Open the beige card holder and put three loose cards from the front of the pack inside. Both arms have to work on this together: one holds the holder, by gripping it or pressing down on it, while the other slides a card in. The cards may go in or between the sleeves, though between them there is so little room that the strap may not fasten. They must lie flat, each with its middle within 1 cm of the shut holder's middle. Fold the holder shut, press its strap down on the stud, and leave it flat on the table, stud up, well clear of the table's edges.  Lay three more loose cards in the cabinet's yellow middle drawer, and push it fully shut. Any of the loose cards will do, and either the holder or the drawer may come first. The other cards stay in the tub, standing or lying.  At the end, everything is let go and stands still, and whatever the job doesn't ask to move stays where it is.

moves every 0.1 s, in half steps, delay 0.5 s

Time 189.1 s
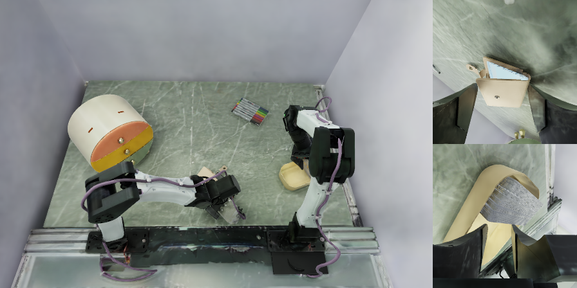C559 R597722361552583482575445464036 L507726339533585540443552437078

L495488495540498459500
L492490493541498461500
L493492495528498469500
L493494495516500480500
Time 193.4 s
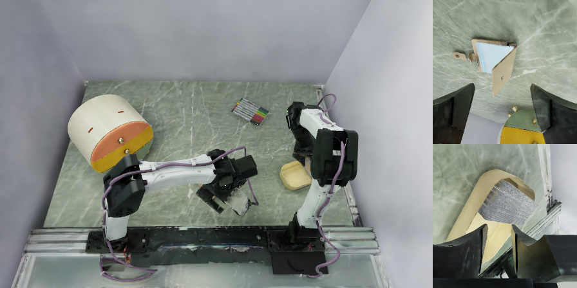C559 R599720363552584487576447461036 L505712335505599511437511423087

L514494509497504495500
L517494511499504494500
L515496511499504494500
L508498509
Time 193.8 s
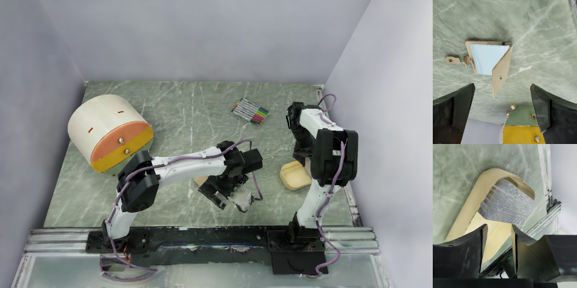C559 R599720363552584486576447461036 L505712336496600501437499422087

L503502505
L502500502
hold
hold
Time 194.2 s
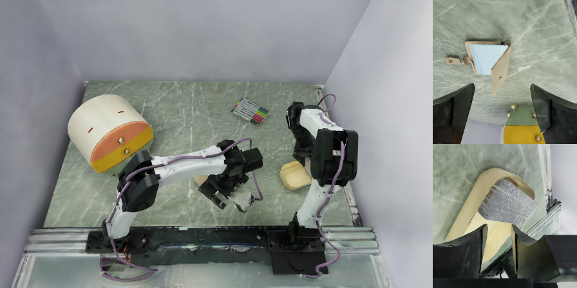C559 R599720363552584486576447461036 L505711336497600500436498423087

hold
R502506502498500500500 L502500500500498500495
R504510501496500499500 L502500500500498500495
R504514499 L502518502500498500493
